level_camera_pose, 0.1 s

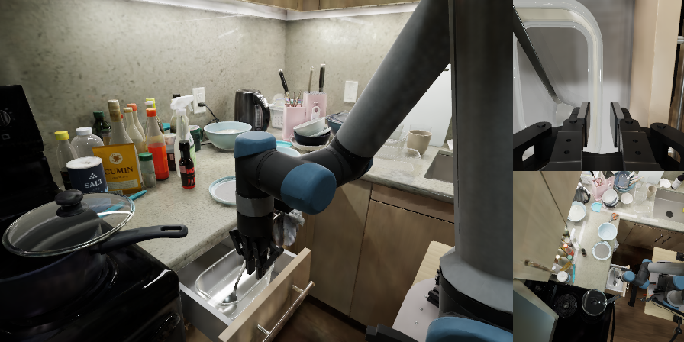R -2 441 483, 0 100 0, 78 0 -62, 18. Camera 420, 0 39 92, 100 0 0
R499610371500600500578500438018

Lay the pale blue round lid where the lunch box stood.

R499602374500600500578501437025
